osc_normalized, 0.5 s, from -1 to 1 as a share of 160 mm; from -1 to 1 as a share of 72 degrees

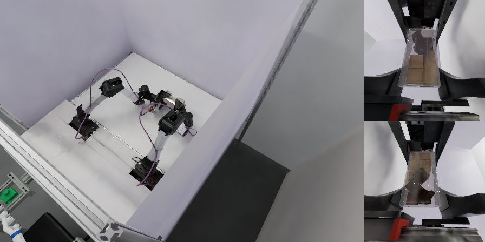R 473 -163 107, 28 96 0, -16 5 99, 79. L 480 -94 105, 20 -98 7, 14 -4 -99, 80. Camera -210 -711 1301, 42 31 -85, 59 -81 0

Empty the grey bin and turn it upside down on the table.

[-0.223, -0.154, -0.095, 0.025, 0.168, -0.025, -0.61, -0.209, -0.148, -0.097, 0.022, 0.172, -0.025, -0.62]
